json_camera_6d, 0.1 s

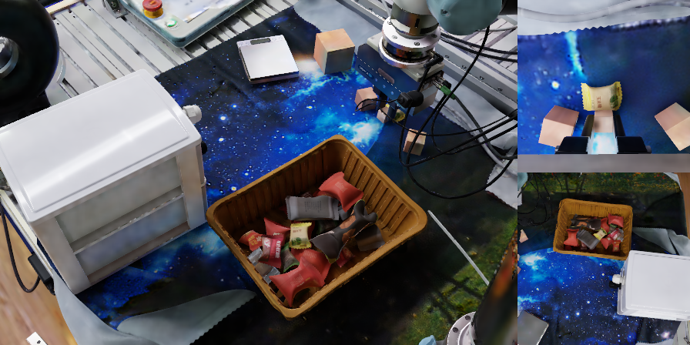R 236 -114 978, 0 61 80, 56 66 -50, 19. Camera 724, 1 -61 -79
{"arm": {"position": [0.236, -0.114, 0.978], "rotation": [0.830, -0.442, 0.341, 0.558, 0.661, -0.502], "gripper": 0.019}}

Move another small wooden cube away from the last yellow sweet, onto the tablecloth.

{"arm": {"position": [0.236, -0.119, 0.970], "rotation": [0.830, -0.442, 0.341, 0.558, 0.661, -0.502], "gripper": 0.015}}
